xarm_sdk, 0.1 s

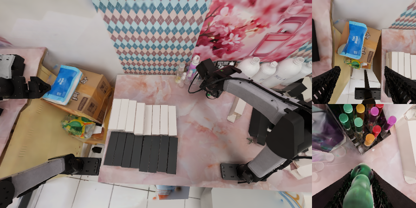R 400 -275 86, 33 -33 -88, -61 -79 6, 35. L 274 445 314, 49 0 -87, 1 -100 0, 94. Camera 67 -3 705, 36 3 -93, 3 -100 -2
right.set_servo_cartesian([400.0, -275.5, 86.3, 175.8, -27.8, -35.9])
right.set_gripper_position(319)
left.set_servo_cartesian([273.8, 444.7, 314.1, 179.9, -29.3, 0.7])
left.set_gripper_position(850)

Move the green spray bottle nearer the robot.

right.set_servo_cartesian([368.1, -265.0, 97.9, 179.2, -29.1, -28.1])
right.set_gripper_position(217)
left.set_servo_cartesian([273.7, 444.6, 314.2, 179.9, -29.3, 0.7])
